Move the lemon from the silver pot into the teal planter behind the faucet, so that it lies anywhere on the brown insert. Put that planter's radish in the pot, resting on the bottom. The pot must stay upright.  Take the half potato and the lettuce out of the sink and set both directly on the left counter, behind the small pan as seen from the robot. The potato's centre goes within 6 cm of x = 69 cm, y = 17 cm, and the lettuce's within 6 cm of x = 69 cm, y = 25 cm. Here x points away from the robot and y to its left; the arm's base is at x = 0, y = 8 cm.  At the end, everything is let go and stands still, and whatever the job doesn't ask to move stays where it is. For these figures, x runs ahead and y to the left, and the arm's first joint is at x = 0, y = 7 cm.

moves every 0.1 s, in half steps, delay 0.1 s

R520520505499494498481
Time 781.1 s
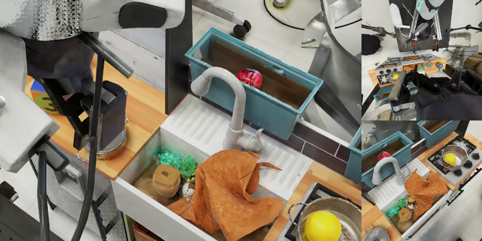C554 R469599322479597513424475560089e383527249

R543542511499486496481
R563560516500480494484
R556554513499484496494
R560558514498482494500
R565556517498480492500
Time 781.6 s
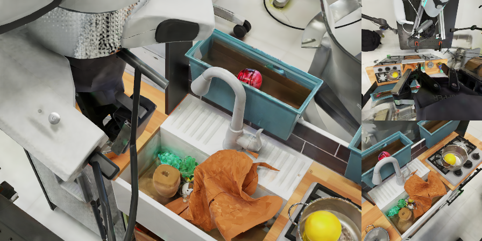C554 R475606324479597512420476555070e388526254

R574560519500476492500
R560542514498482494500
R564546515498480492500
R571548517500478492500
R578554520500476492500
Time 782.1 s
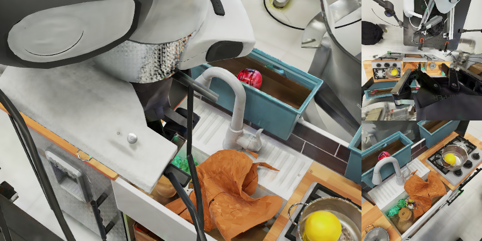C554 R484616326481598510414479546070e396524262

R563542516500482494500
R564546520500482494500
R569548524500480494500
R576556527502478493500
R561542524501482496500
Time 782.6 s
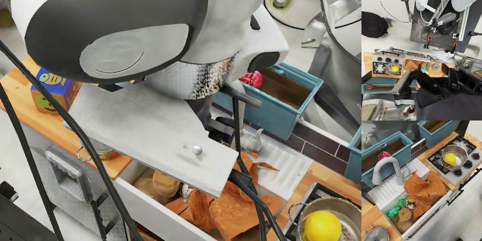C554 R494626328484599507408483536070e404524271

R565548523501482496500
R570550526502480493500
R578556528502478493500
R562544522502484493500
R566548521500482494500
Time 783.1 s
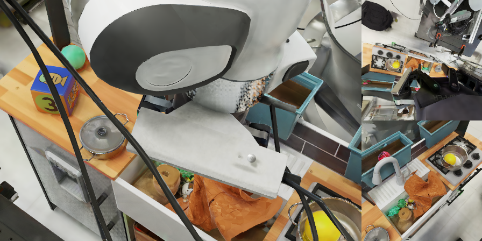C554 R504636330486599505404485525070e413525282

R571552524502480493500
R580556525502478493500
R566544519502484493500
R569550518500482494500
R574552519500480494500
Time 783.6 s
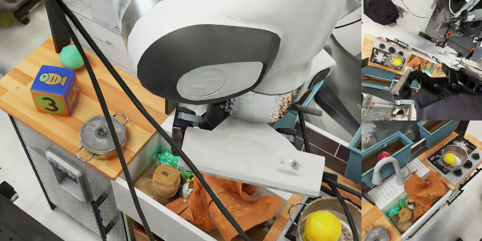C554 R514646334489599503402488515070e421530292

R583558520502478493500
R567546517502484493500
R570550520502482493500
R573554523502480493500
R580560527504478493500
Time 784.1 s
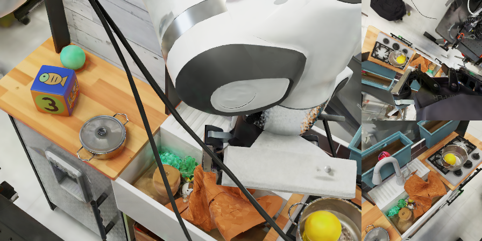C554 R524656335491600501400491504070e429536301

R566546521503484495500
R568552520502482493500
R573554523502480493500
R580560527504478493500
R565546523505484495500
